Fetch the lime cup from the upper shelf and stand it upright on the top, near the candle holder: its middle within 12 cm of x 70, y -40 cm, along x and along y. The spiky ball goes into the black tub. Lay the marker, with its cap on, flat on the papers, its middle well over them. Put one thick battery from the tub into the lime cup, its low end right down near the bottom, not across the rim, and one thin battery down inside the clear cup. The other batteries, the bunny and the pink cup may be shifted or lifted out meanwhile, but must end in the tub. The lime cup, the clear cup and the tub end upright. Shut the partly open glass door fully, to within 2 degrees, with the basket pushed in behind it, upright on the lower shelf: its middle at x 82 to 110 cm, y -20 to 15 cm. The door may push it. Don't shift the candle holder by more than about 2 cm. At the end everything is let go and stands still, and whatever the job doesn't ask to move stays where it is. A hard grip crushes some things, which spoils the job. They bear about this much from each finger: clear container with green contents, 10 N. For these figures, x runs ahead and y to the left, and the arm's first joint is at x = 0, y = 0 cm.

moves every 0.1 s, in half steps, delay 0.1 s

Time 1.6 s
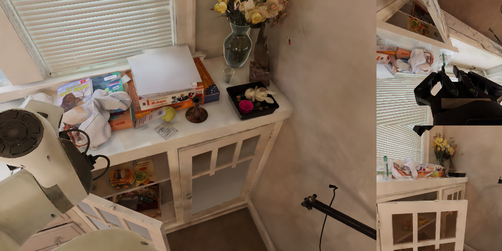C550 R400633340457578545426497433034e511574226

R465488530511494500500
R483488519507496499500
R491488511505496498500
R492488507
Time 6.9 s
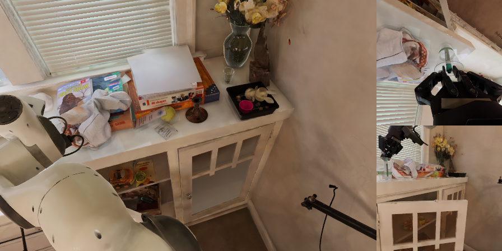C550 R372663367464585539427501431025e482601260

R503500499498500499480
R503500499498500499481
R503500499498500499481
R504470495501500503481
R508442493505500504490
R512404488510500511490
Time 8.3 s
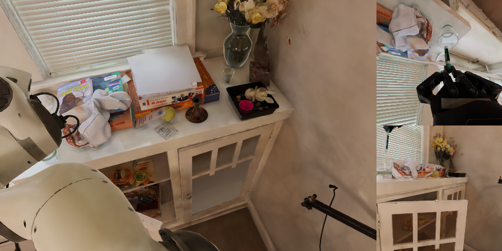C550 R377628367453571553430506429019e492588251

R638498553550446446490
R652504566558436434490
R659508571561432427490
R657510575561430422490
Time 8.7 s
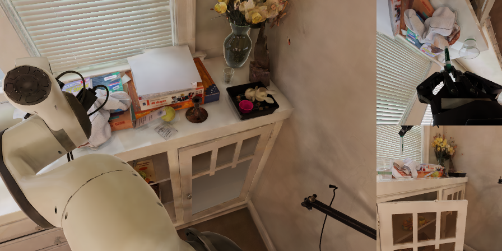C550 R401627381459568560460546421019e499585251

R653514575559428417490
R645518578556428413490
R641520583555428411490
R634522588553430412490
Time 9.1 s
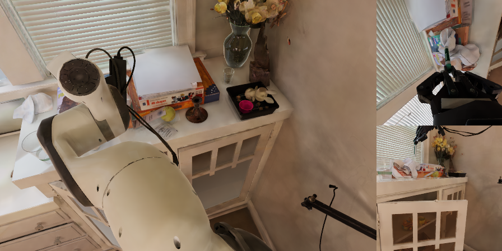C550 R426630396467567567513573433019e505585254

R628526597551430411490
R621532602548432412490
R615532610545434413490
R610532617542436416490
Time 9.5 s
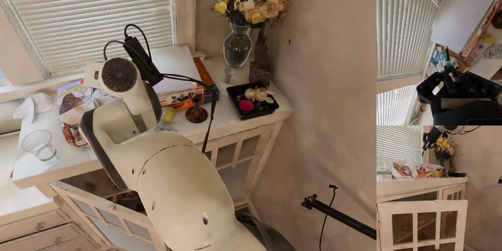C550 R445634410474565572560569459019e510587259

R603532623539440419490
R599534627535442421490
R595534630532446422490
R581534622530452432490
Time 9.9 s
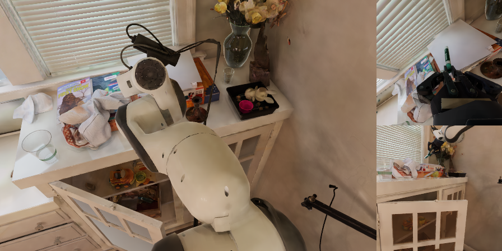C550 R466641428481562576594534495019e515596270

R569534614526458442490
R541540590521468459490
R520546573516478474490
R501542553512486488490e519576550
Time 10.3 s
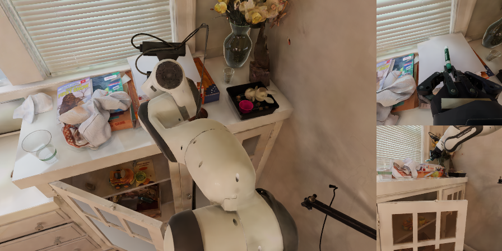C550 R476648440485560578599509512019e518606279

R493538541509490495490e520566539
R494518528506494501490
R500500520505498504490
R499488513504500506490
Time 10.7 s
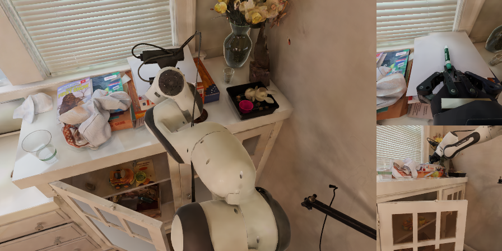C550 R476656445484559579598503517019e520614284

R496484509504500506490
R496486505
R498490505
R498492504
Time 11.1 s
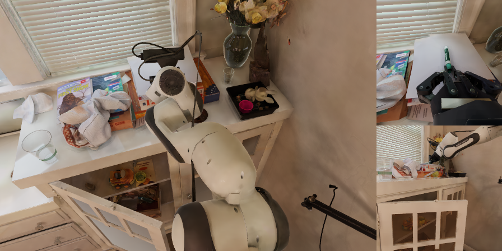C550 R476655446483558580598504517019e520615285

R501496503
hold
hold
hold
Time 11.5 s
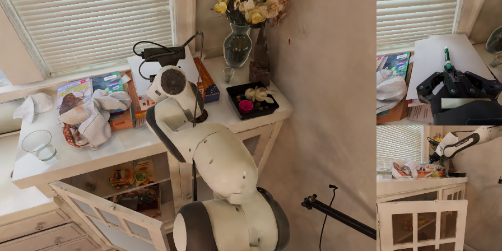C550 R476654447483557580598505517019e520616285

hold
hold
R498500499500500500514
R498500499498500499511
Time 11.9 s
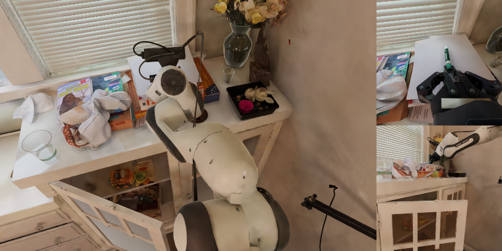C550 R476654447483557580598505517019e520616285

R500500500498500499511
hold
R505482485
R506464472e527462479
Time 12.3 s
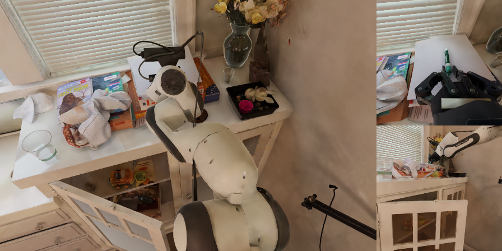C550 R475654447482557580598506517030e521616285

R519442452498504499500e535434461
R536428433494508499500
R570442422484524502500
R595460415477538503500
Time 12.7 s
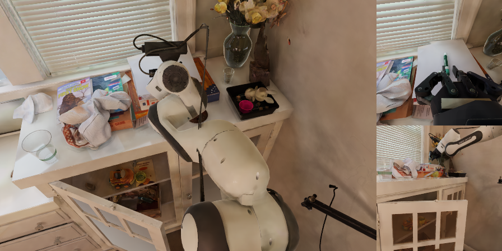C550 R479643444483555582598509515030e524610282

R628484415470556508500
R656500416466568511500
R673516422466578513500
R677526428467582516500
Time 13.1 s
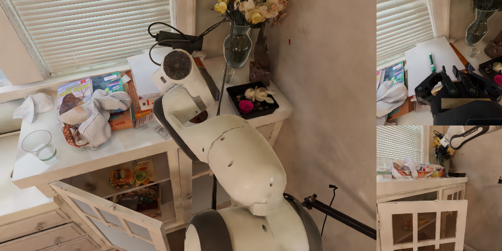C550 R498641437503565576598515484030e526601275

R668540437470582517500
R657552448475582517500
R641564464478580514500
R628570478484580512500
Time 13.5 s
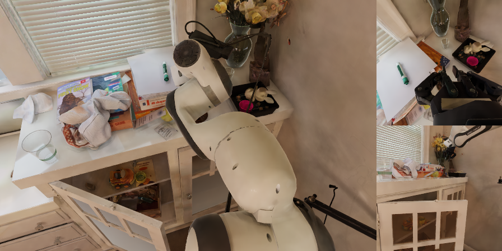C550 R525648429527575560580517443030e526600274

R614576494486576511500
R607580506489572510500
R585568512491558509500
R565556516494546508500
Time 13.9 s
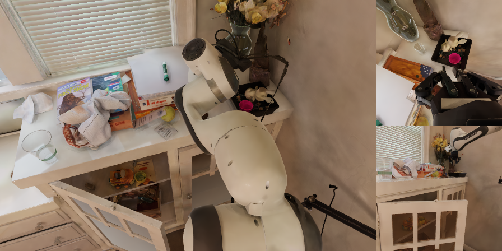C550 R544659427544579542553515416030e526608280

R534532513495530506500
R509514509498516505500
R493502506498508504500
R489496500498504504500
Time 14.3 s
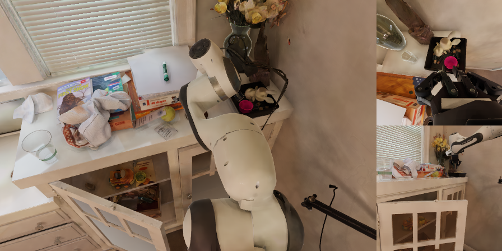C550 R549664429547580536543515411030e525617286

R491496496
R494498493
R496500494
R497502497
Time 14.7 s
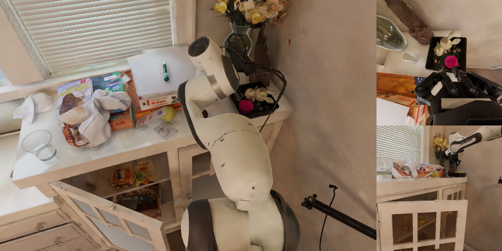C550 R548663429547581536541516410030e524618286

hold
hold
hold
hold
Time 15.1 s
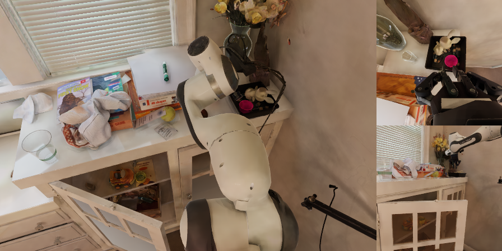C550 R548663428547581535541515410030e524619287

hold
hold
hold
R520502476497504516494
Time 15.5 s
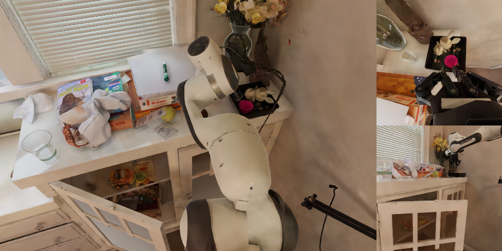C550 R548663428547581535541515410030e525618286

R537506451493508530494
R560506424491512544500
R572502403490516552500
R558512410491512544500
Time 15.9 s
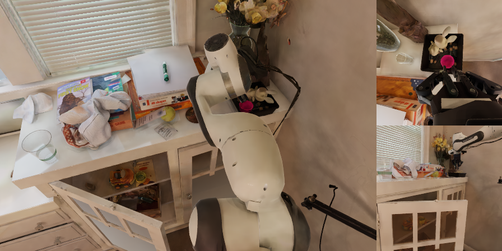C550 R556666423532590530532519407023e530615284

R536526424494508532500
R508546453496504518500
R491562476499500508500
R485558489
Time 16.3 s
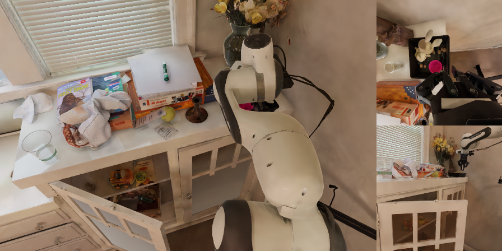C550 R564670416521594526526520405023e538610280

R488550497
R496538500
R502532505
R503522503
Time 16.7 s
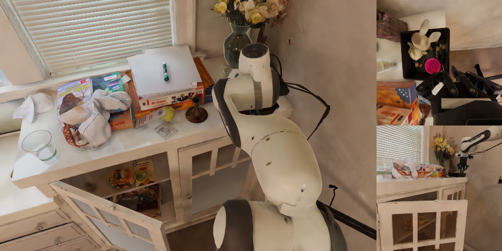C550 R562677415520595525527519406023e538610280

R501512503
R499506502
R499502502
R499500502504502500477
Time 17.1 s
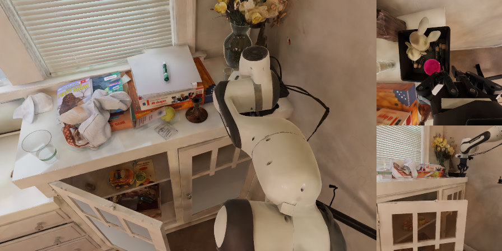C550 R563679416520595525527519406023e539611281

R499500502504502500477
R501500498503502499480
R500500496503502499491
R500500496501502498491
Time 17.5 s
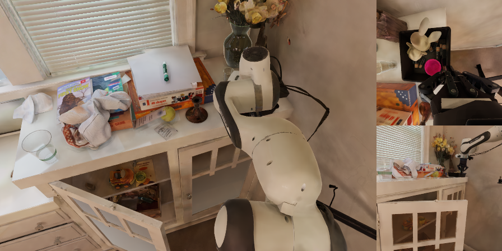C550 R563679416519595526526520406009e539611281

R500500496501500498491
R500500496
R500500496
R500500496
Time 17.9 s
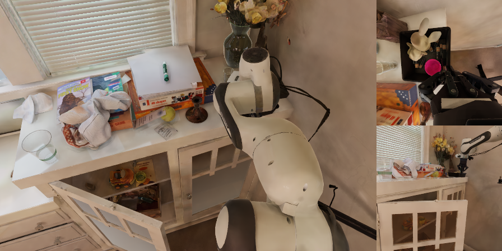C550 R563679416520594527526522406009e539610280

R500500496
R500500496
R500500496
R500500496
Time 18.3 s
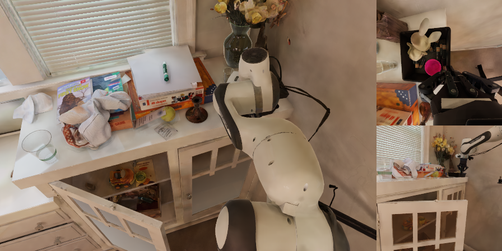C550 R563679416520594527526521406009e539610280

R505502494497494501491
R511502490497488501491
R517502486497480501491
R523502484500474500491
R526502485500472500491
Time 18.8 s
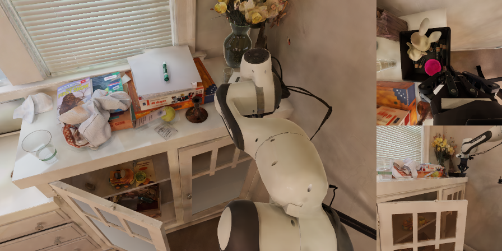C550 R564679415519594527531521407009e540609279

R526502485499470502491
R525502487499470502491
R525502489501470503491
R523502493501472503491
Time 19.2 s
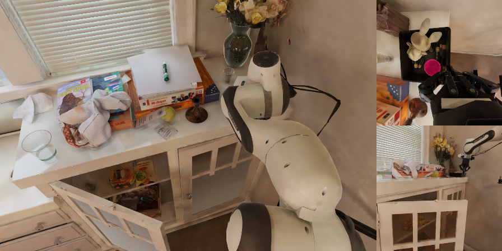C550 R567679413516594529543520412009e543606276

R523502493502474505491
R517502497502480505491
R511502500502488505491
R505500502501492503491
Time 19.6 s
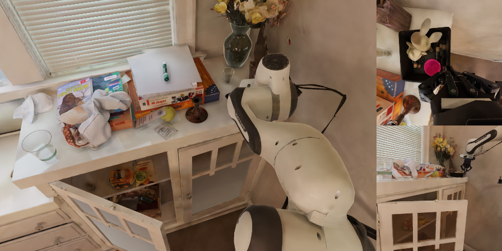C550 R570679411513594530552520417009e546605274

R503500503501494503491
R503500503501496503491
R503500503
R503502503
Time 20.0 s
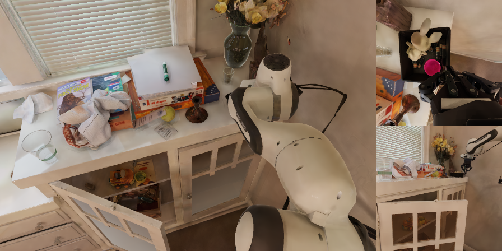C550 R570679411512594530553520418009e546605274

R503500503
R502500505
R502500505
R502500505
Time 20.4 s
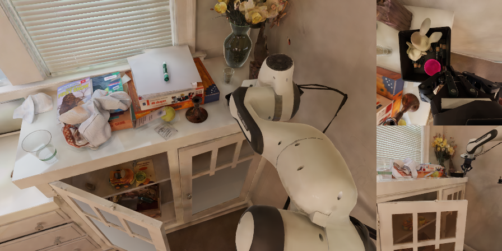C550 R570679411511595531554520418009e546605274

R502500505
R502500505502500501514
R500500504502500501511
R500500504500500500511
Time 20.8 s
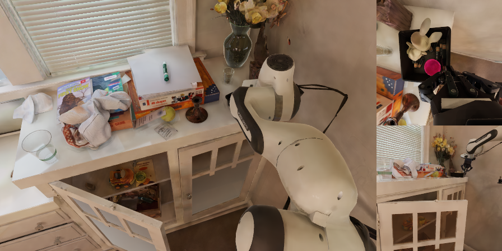C550 R570679412510594531554521418011e546605274

R501500503500500500509
R497500503
R496498505
R497498503
R498498504
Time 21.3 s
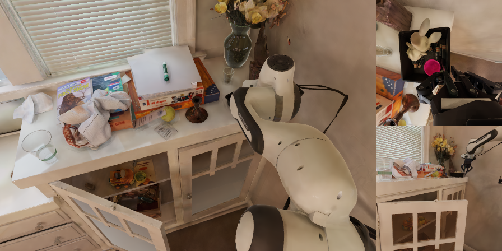C550 R570679412511594531554521418020e546605274

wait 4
R499482497
R496464489
R489448486501500498500
R481436483500500496500
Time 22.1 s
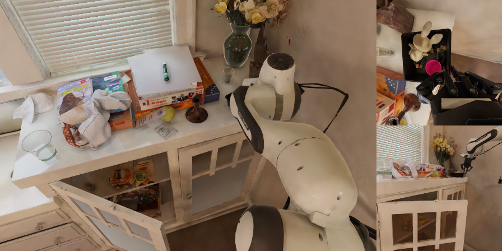C550 R570677413511594532554522418020e546605274

R464440497501502487500
R448450514502504481500
R434464536504508471500
R428476553507512464500
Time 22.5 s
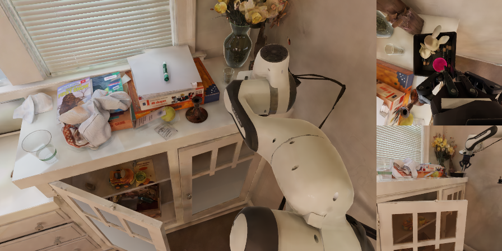C550 R563668416516592536556522420020e541604274

R429482565509514460500
R433486575511514461500
R452488568510514467500
R469490560509512471500
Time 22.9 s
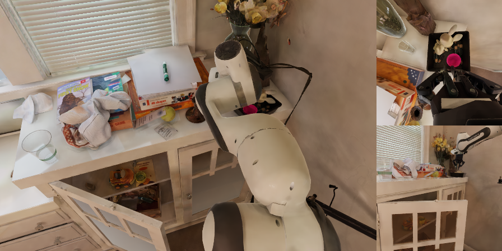C550 R550666424531586540557516420020e533607279

R493492541506512481500
R511492525504510486500
R521492512503510493500
R524492504502510495500
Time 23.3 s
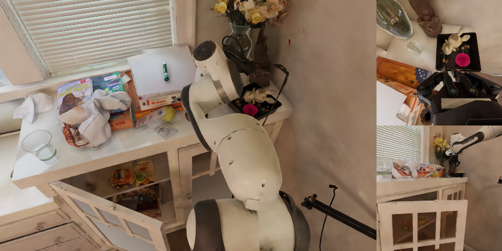C550 R545666431538583541557514419020e527615284

R522492499501508494500
R517494497501508494500
R511496496500506496500
R505500498
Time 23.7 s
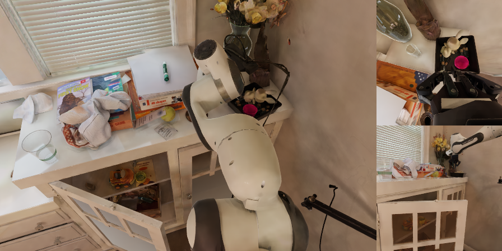C550 R548665431541581541555514418020e527616285

hold
hold
hold
hold
